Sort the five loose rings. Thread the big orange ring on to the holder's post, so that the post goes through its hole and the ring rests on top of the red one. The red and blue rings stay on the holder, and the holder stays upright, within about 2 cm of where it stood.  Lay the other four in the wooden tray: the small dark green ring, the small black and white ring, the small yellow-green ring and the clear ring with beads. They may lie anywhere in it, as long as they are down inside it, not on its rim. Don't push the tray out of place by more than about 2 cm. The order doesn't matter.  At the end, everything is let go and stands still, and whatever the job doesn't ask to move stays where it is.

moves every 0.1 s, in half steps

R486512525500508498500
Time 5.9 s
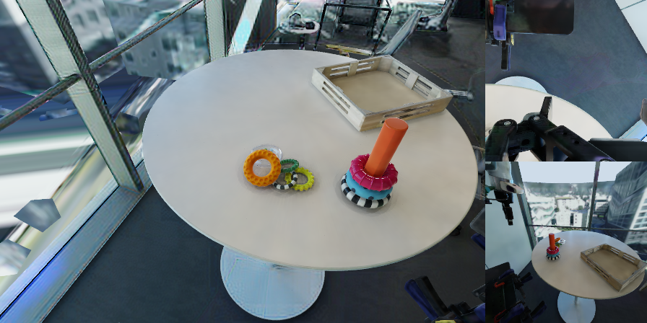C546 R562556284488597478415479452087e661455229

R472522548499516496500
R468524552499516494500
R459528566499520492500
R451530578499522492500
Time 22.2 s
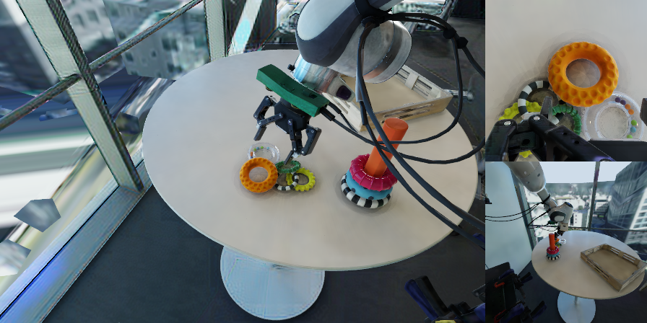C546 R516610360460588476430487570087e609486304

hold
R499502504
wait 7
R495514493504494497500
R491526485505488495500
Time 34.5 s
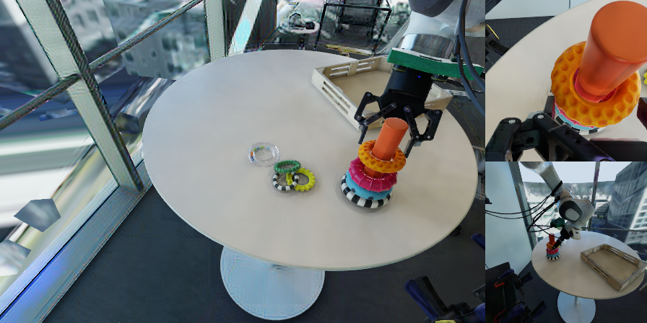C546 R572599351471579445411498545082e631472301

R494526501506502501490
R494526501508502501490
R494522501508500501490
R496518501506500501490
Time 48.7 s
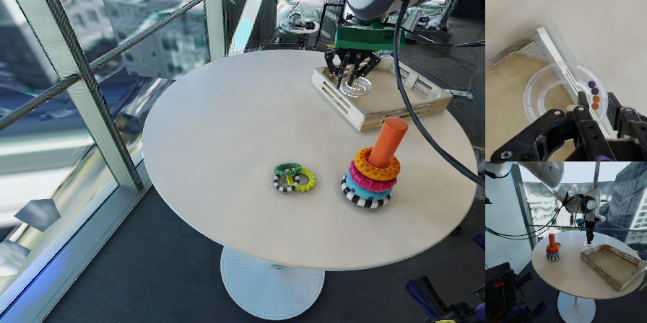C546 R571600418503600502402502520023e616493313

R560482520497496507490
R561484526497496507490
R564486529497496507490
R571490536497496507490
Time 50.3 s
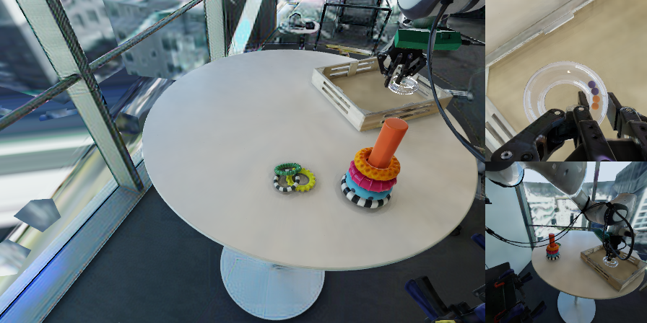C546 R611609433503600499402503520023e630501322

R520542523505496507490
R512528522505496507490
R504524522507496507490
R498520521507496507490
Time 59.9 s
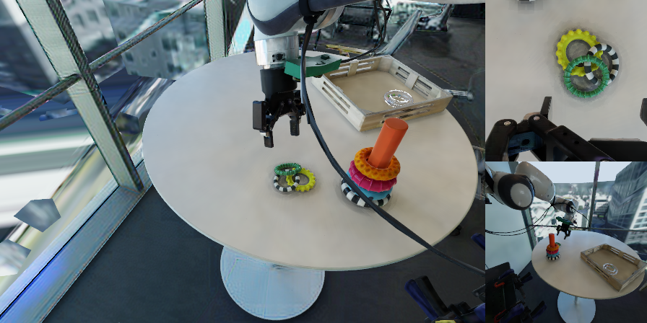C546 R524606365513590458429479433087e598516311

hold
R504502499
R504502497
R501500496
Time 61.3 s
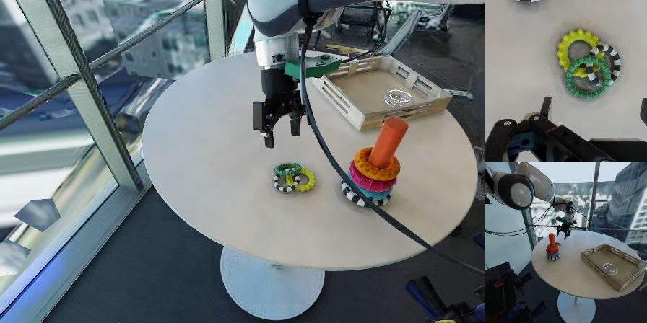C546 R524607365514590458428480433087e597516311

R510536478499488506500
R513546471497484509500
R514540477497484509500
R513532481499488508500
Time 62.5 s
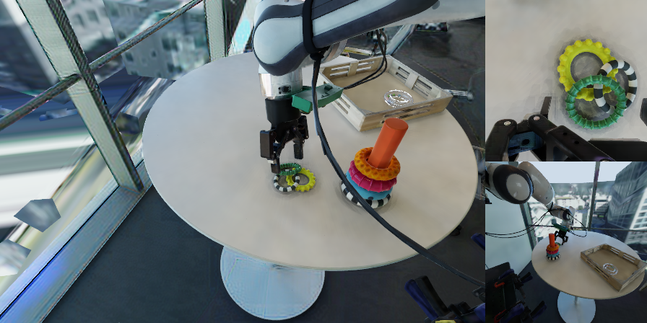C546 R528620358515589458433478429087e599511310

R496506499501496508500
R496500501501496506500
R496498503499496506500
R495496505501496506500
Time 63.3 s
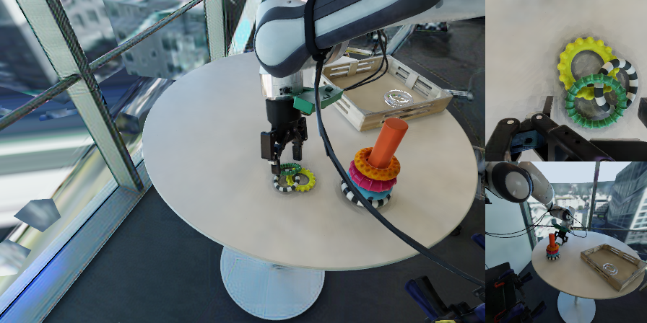C546 R528620358514590458435476428079e599510310

R498502498498500502460
R500502500500500500460
R500500500500500500460
R498502500500500500460
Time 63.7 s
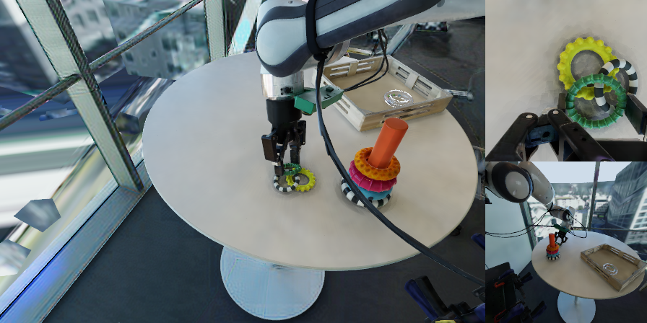C546 R528620358513590458435476428062e600510311

R498500500500500500460
R500500500500500500460
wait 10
R505472505
R510444510502500500490
R533432525506502501490
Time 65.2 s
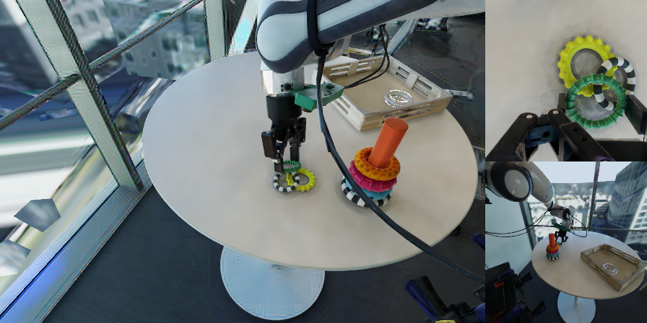C546 R527617359512590459435476428062e601508311

R555430537508500501490
R573436544510500500490
R565458535508500501490
R567468537510500500490
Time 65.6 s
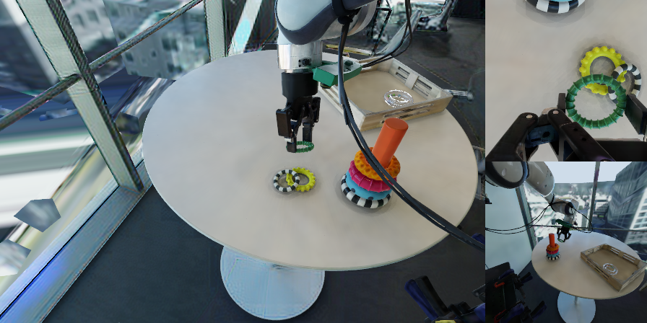C546 R535608366510592462435477428062e606499310

R568472541510500500490
R573470548512500500490
R559474538510498498490
R562472542512498500490
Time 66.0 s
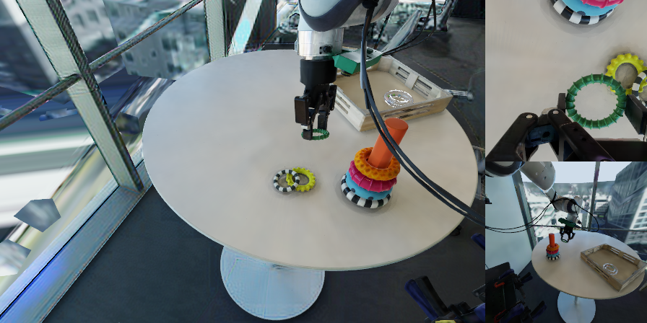C546 R543605372508594466434479427062e610494310

R563472546512498500490
R570472553514498500490
R558476543510498500490
R559478547510498500490
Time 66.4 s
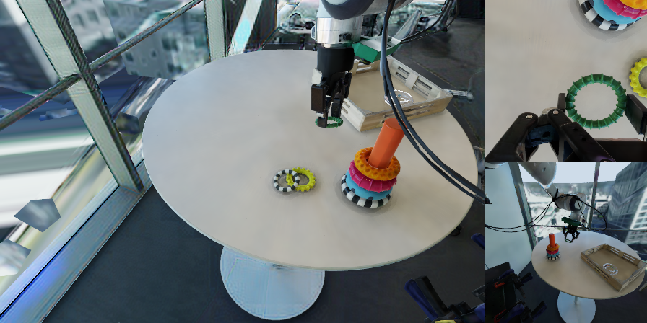C546 R553601380507595471435482427062e615489310

R562478550512500500490
R567478557514500500490
R555480545512498500490
R557480547510498500490
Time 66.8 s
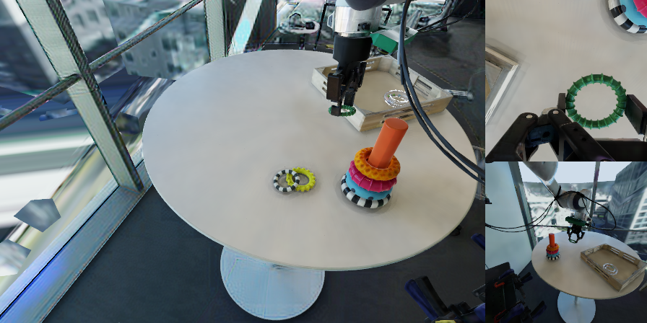C546 R562598387506597476434485426062e618487310

R560482552512498500490
R566482562512498500490
R553486550510498500490
R554488552510500500490
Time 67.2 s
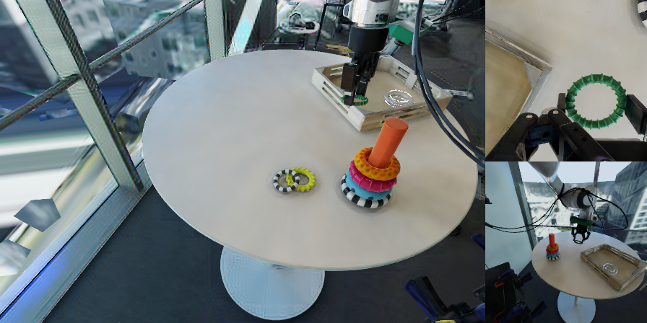C546 R570596395504598480434488426062e622485310

R557490557512500500490
R562490564514498500490
R550492552510498500490
R552496554510498500490
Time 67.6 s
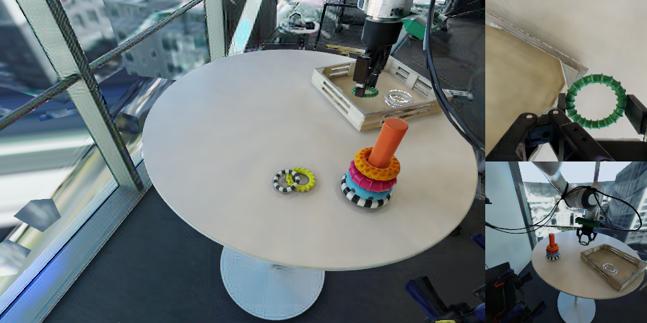C546 R579595403503599485434491426062e625485311

R553500560510498500490
R557502571513498502490
R545504559510498500490
R544514565510498500490
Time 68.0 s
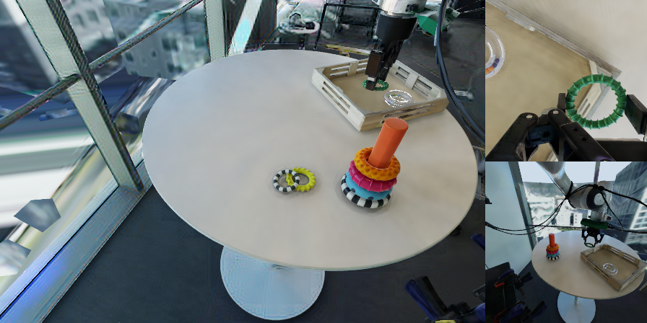C546 R587595410502599490434493426062e628485312

R541524572512498500490
R545534584513500502490
R533532571510500500490
R529546574510498500490
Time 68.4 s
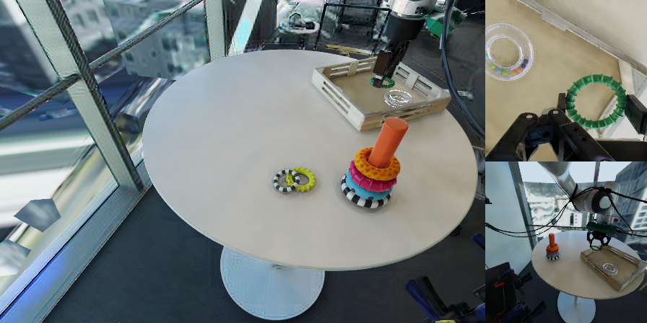C546 R595598418500600495433497426062e631487315

R524558577513498502490
R525568583513498502490
R518558570510498500490
R510564559508498501490
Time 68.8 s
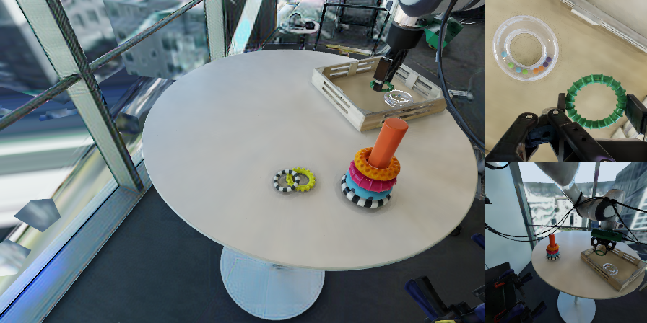C546 R600605426499600500433499426062e632493319

R501562551508498501490
R496560545508498501490
R495556541508498501490
R496540535506498499490
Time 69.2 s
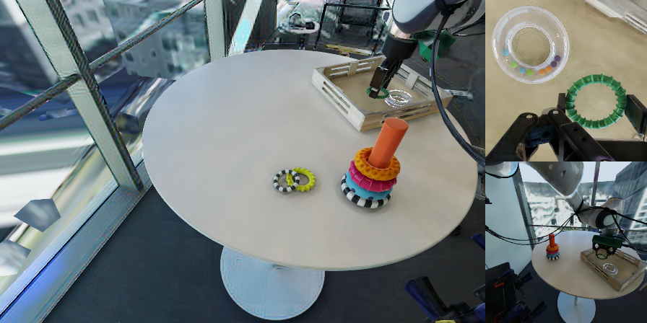C546 R600612428498600503433501426062e632497321

R497536529
R497530527
R496530525
R496530525504498499490
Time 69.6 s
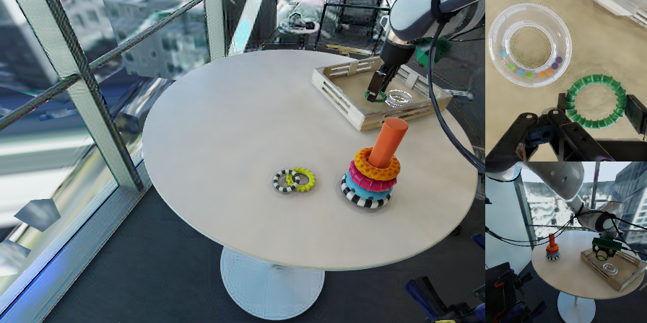C546 R600616429498600504433501426062e632500322

R496528525
R496530523
R496530523
R496528521
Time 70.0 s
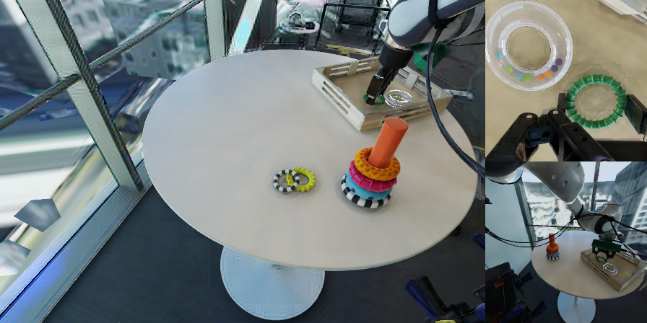C546 R600618429497600504433501426062e632501323

R496522523
R496516523
R496512523504498497519
R496512523504498497519
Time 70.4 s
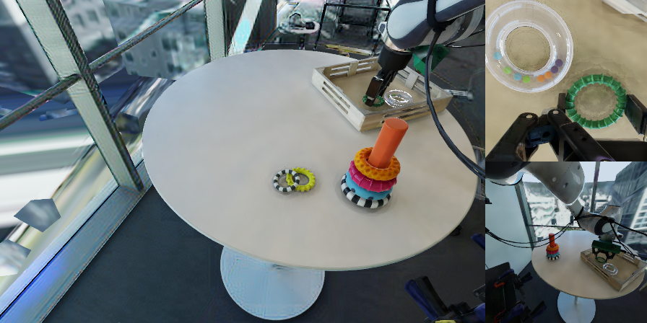C546 R600620430497600504433501426065e631502323

R496512521504498497519
R497510519502498498512
R497506517
R496500513
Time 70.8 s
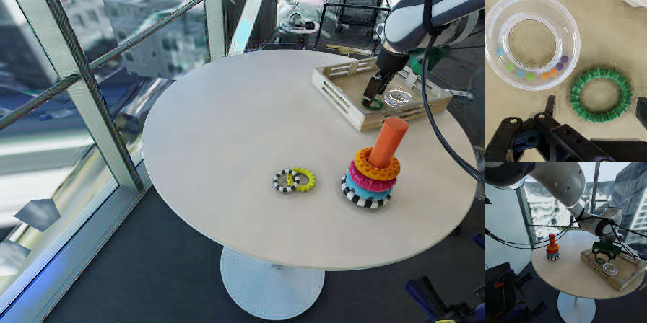C546 R600621432498600505433502426081e631504324

R497496507
R498496500
R501496494
R503496491
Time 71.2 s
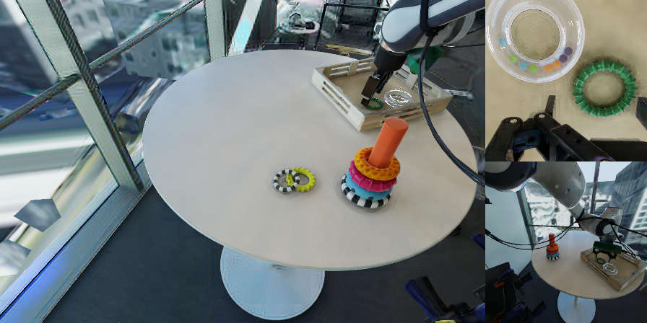C546 R599621433498600506434503425081e631506324

R505498491
R503498493
R503496493
R501496496
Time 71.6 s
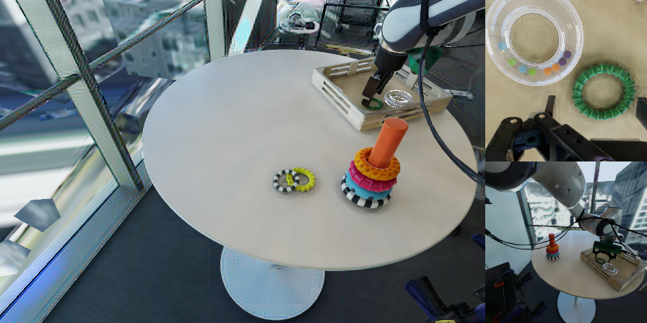C546 R600621433498600505434503425081e631506324

R501496496
R499496496
R500496498
R500496498
R500496498
R500496498
R500496498
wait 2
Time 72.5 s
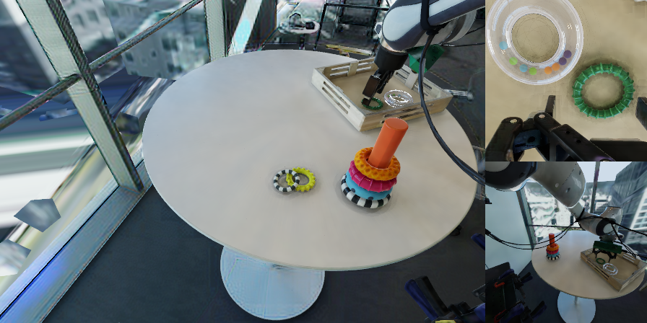C546 R600621433499600505434503425081e631505324

hold
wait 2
R501470494
R500440490500496500500
R487410462500488500500
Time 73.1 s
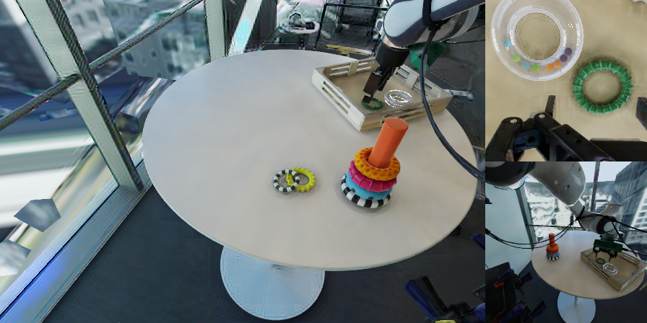C546 R600619433499600505434503425081e631504324

R476392431498478500500
R460410408498474498507
R454434396498472498507
R451458395497474496505
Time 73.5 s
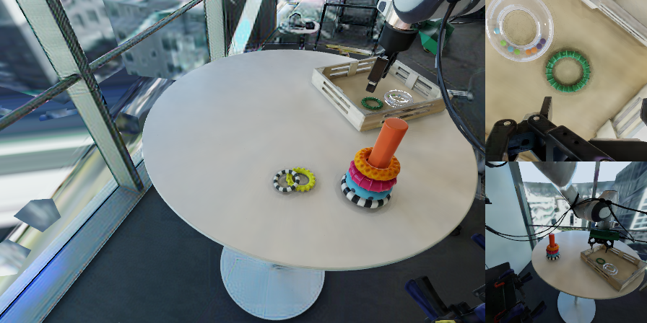C546 R593604423498600504442502419088e631490317

R466478421500480498500
R466488431502480498500
R460490436504480499500
R450490434504478501500
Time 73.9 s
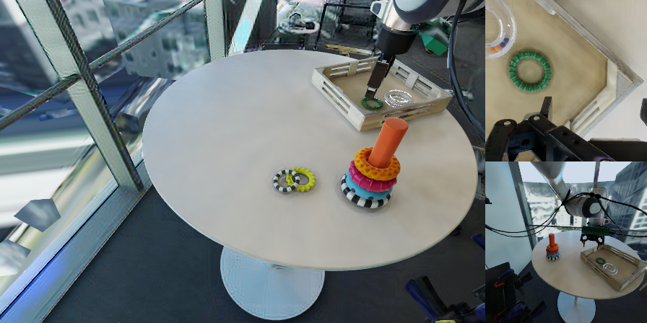C546 R587601411499600501449500414088e629483311

R457492449506482501500
R452492447506480501500
R448492446506480501500
R441494441506478501500
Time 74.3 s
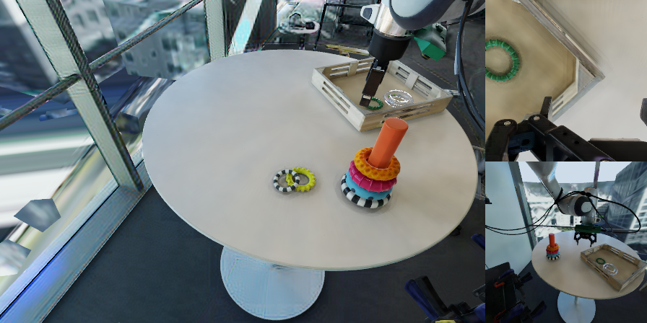C546 R580601402500600500456500410088e628479307

R452494456507482503500
R449494454507480503500
R447496452507480503500
R438496446507478503500
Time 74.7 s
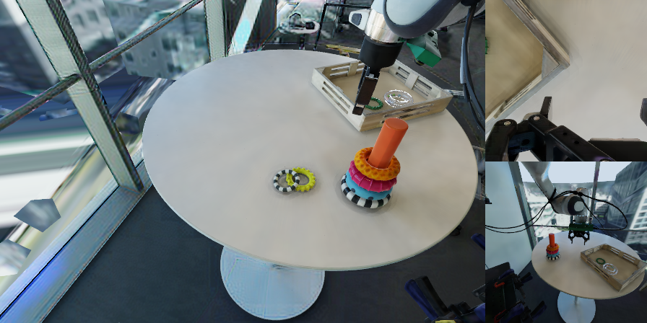C546 R572600393500600500464499407088e626476304

R448496458507482503500
R446496457507480503500
R443498455507480503500
R435500451507478503500
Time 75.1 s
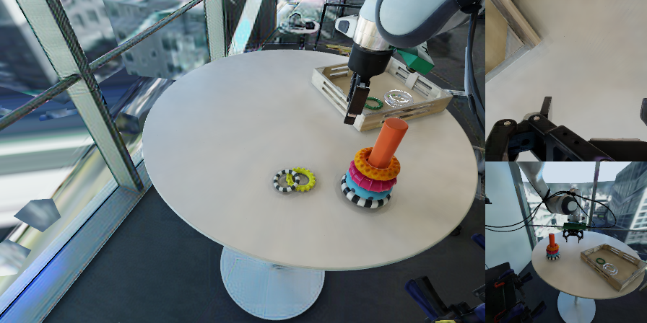C546 R564601384500600499472499404088e624474301

R447500463507482503500
R443500461507482503500
R440500458507480503500
R431502451505478503500
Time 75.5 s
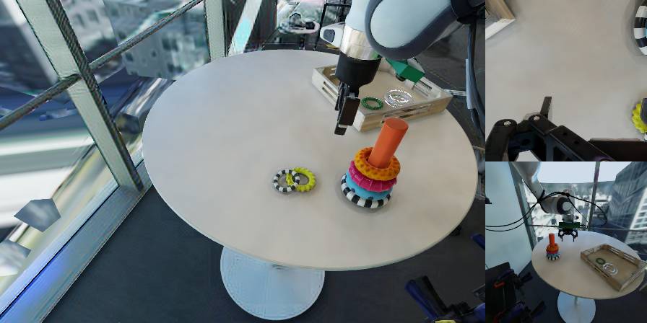C546 R556601376501600499480499402088e621474299

R443500463505482503500
R439502462505482503500
R439502462507482503500
R429504454505480503500
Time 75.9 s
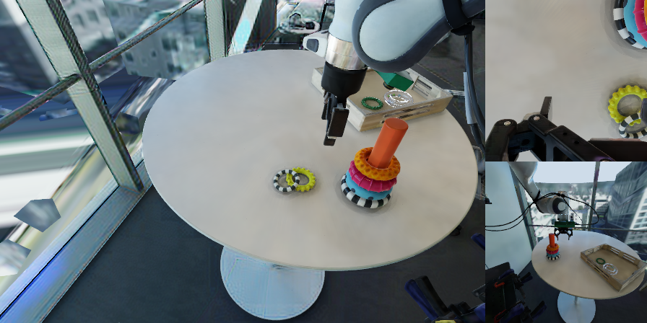C546 R548602368501600498489499401088e618474297

R441504466505484505500
R437506462505484505500
R435510463505482505500
R428512460505482505500
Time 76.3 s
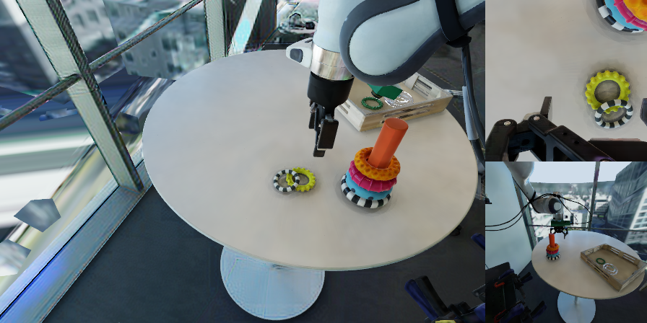C546 R540602360502600498497498400088e616474295

R436512469505484505500
R439516474505486505500
R444518481503488506500
R447520487503490506500
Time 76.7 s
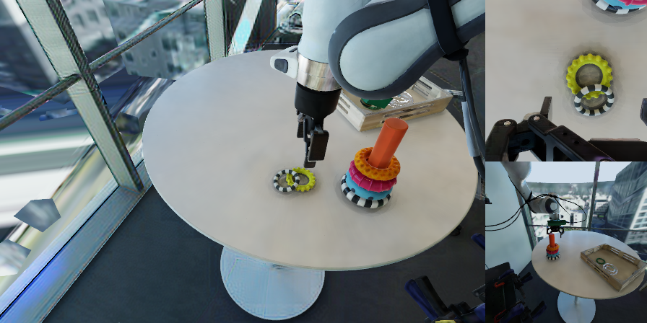C546 R534603353502600498504498400088e613474294

R450520492503492506500
R451518498503492506500
R456514506503494506500
R457514510503496508500
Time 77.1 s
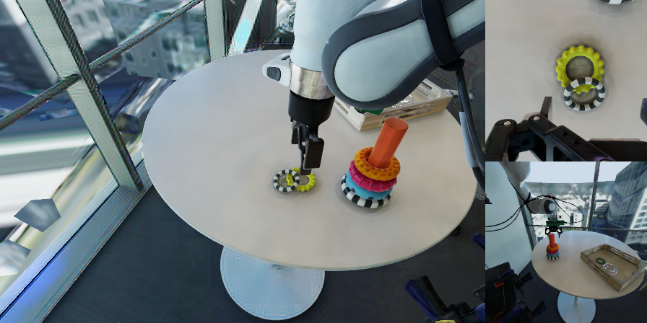C546 R531604350503600498507498400088e612475293

R457514510503496508500
R457516510503496508500
R455518508503494506500
R455518508503494506500
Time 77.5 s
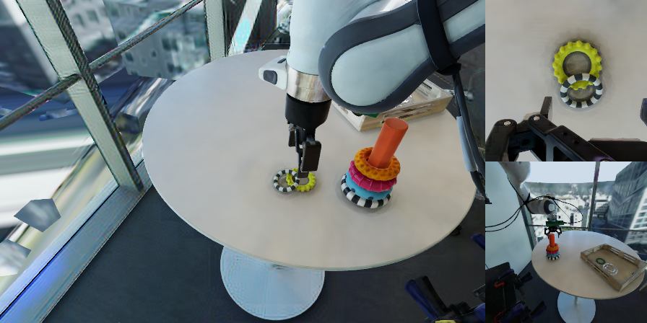C546 R530605349503600498509498400087e611475293

R459516511503496508500
R464512512503498508500
R466510516503498508500
R469508518505498507500
R469510518505498507500
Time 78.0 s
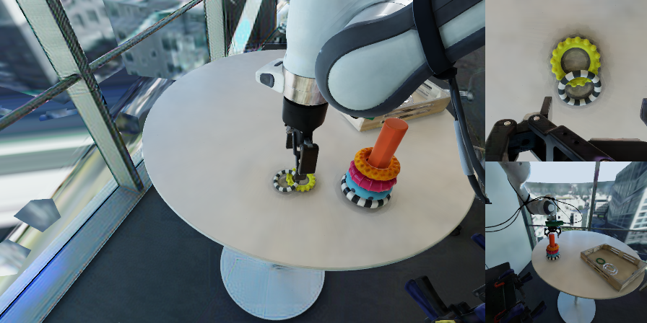C546 R529606348503600498510498401087e610476293

R469510518503498508500
R474510513
R481508509
R489504506
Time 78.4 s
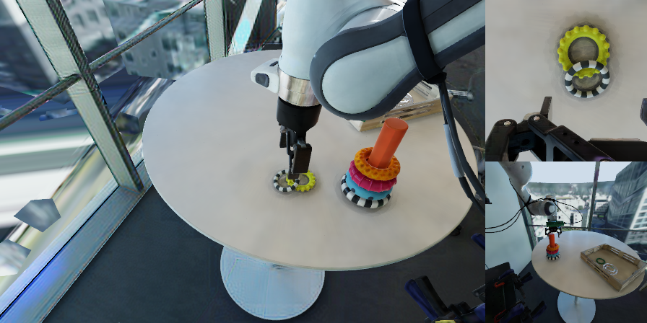C546 R525607350500600500511500401087e609477295

R494500503
hold
hold
R504498497
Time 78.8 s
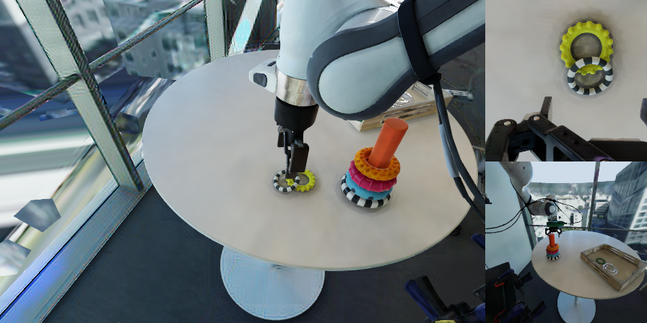C546 R524607350499600500511500401087e609478295

R504498497
R506498497
R506498497
R506498497
R506498497
R506498497
R510524498500490498500
R512544498500480498500
R514560500500476498500
R509554503500480500500
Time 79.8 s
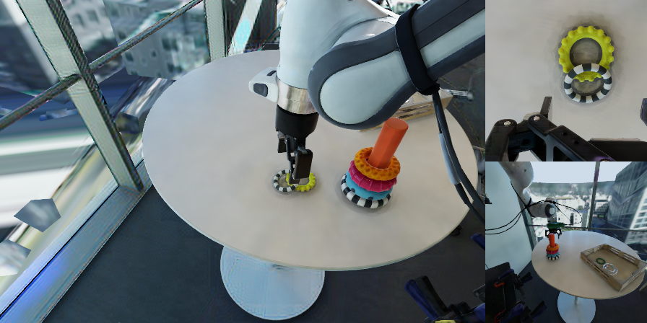C546 R526611349501600499519499402087e608479296

R505552505500488502500
R501544508501492504500
R501538508501494504500
R502534510
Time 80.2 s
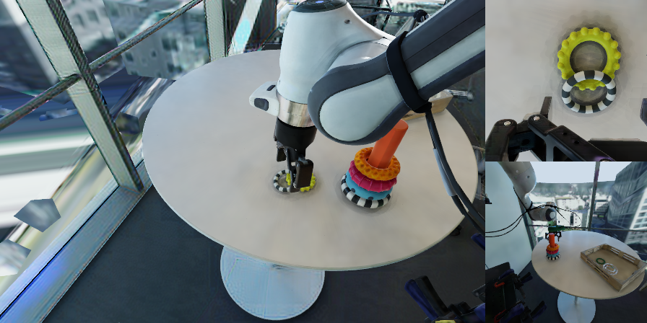C546 R526617349501600499524499403087e607482299

R502530510
R502528510
R500526510
R500524510
